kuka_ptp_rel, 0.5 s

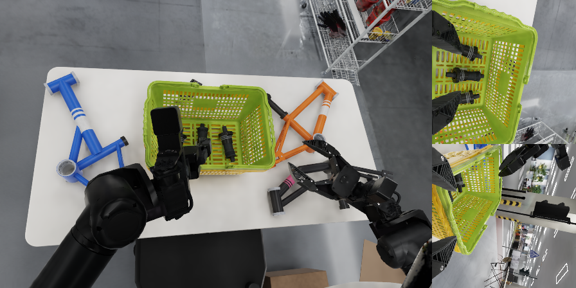R joints 29 -35 5 -105 -14 -22 31, 358 -148 256, 65 75 -12, 76 -63 18, 72. L joints 7 39 -14 -135 91 43 59, 395 136 242, 62 -23 -75, -1 -96 28, 59. Camera 150 212 894, 33 -21 -92, -7 -98 20

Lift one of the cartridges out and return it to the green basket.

R: PTP_REL {A1 -18.39, A2 -6.99, A3 5.16, A4 7.67, A5 -5.00, A6 1.46, A7 19.80}
R: GRIP(65.9)
L: PTP_REL {A1 -22.67, A2 -16.83, A3 -15.30, A4 33.07, A5 14.63, A6 4.92, A7 13.80}
L: GRIP(48.6)
